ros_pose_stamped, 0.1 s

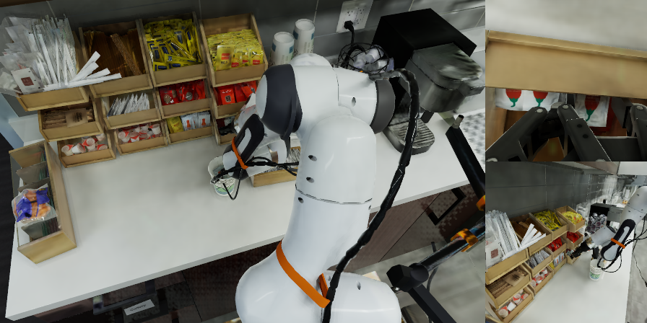R 674 -53 47, 65 10 -75, -14 99 1, 43. Camera -100 158 904, 58 -19 -79, -30 -95 1
pose: {position: {x: 0.6741, y: -0.0532, z: 0.0468}, orientation: {x: -0.064, y: 0.934, z: 0.030, w: 0.351}}
gripper: {position: 0.0430}

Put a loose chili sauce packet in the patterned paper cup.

pose: {position: {x: 0.6754, y: -0.0534, z: 0.0409}, orientation: {x: -0.070, y: 0.933, z: 0.026, w: 0.351}}
